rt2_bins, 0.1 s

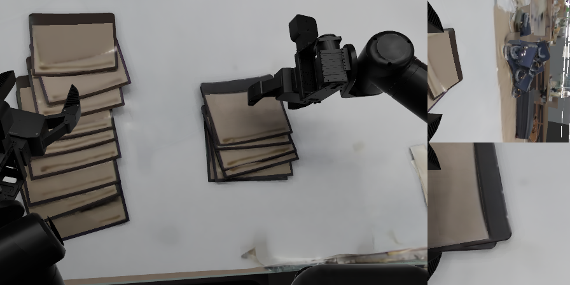R 488 -106 42, 4 19 -98, 0 -98 -19, 94. L 472 338 196, 93 -24 -29, -24 -97 3, 94. Camera 151 198 863, 28 -20 -94, -6 -98 19

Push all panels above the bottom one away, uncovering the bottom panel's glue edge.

0 123 129 128 127 129 129 0 128 128 128 128 128 128 0
